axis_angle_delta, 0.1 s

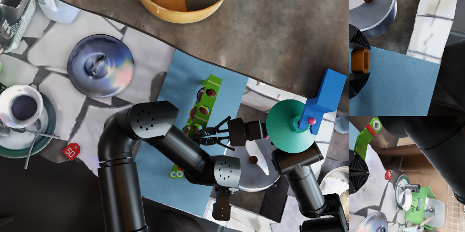R 335 149 434, -42 84 -34, 90 45 1, 0. L 236 29 253, -9 -2 -100, -24 97 0, 37. Camera 217 299 1380, 16 -7 -98, 33 -94 12

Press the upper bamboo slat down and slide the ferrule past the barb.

right position: -0.2 -0.2 -1.1; rotation: -0.93 0.34 -0.14 0.6
left gripper: 0.0
